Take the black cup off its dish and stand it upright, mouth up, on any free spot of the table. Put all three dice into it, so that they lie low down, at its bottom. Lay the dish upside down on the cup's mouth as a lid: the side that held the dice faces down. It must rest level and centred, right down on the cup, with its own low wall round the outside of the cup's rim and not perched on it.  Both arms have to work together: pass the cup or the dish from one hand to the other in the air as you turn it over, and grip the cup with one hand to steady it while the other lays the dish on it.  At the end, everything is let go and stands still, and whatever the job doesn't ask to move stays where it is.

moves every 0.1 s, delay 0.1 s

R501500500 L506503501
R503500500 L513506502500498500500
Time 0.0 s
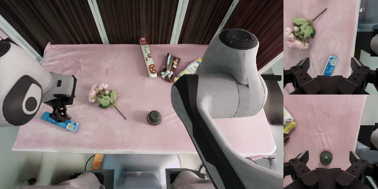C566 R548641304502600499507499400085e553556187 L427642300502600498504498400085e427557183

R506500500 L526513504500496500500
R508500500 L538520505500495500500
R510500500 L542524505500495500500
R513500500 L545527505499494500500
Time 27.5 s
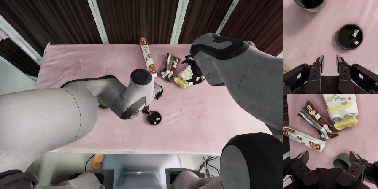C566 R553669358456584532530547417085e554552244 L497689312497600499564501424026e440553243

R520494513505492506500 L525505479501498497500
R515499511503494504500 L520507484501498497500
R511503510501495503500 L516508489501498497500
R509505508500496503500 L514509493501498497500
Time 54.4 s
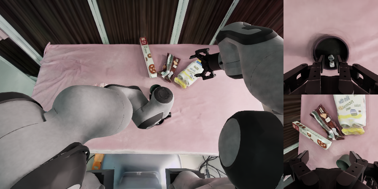C566 R561665362445576534533557425085e555553250 L517707305500600500600500500026e454562256

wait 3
L499502500
L500504500
L500507500
L500510500
L501511500
L502512500
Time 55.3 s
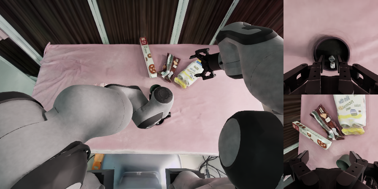C566 R561665362445576534533557425085e555553250 L517708305499600500600501500026e454562256

L503509500
L503506500
L503504500
L503502501
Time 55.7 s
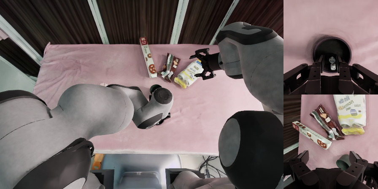C566 R561665362445576534533557425085e555553250 L516710305499600499600501500026e455563257

L503502501
L503502501
L502502500500500499474
L501502500500500499474
L501502500500500499477
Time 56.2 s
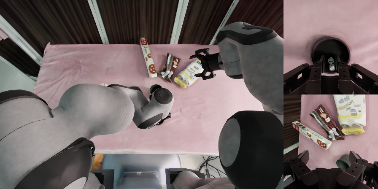C566 R561665362445576534533557425085e555553250 L517710305500600500600500500014e455563258

L500501500500500500486
L500501499500500500487
L500501499500500500487
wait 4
L499497499
L498494498
L498484502
L497474506
L496463521
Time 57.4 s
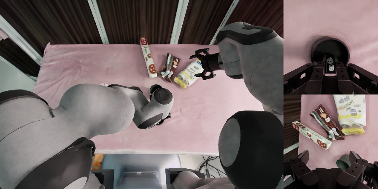C566 R561665362445576534533557425085e555553250 L518710306500600500600500500013e455563257

L495454534
L494449546499499501490
L494448553
L495457552
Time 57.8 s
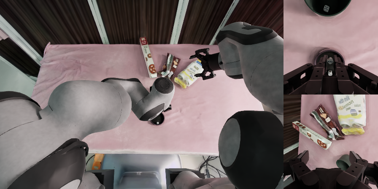C566 R561665362445576534533557425085e555553250 L518699319500600502600500502013e452562257

L496466548497500500490
L497476539497500500490
L499487533496500500490
L500494527496500500490
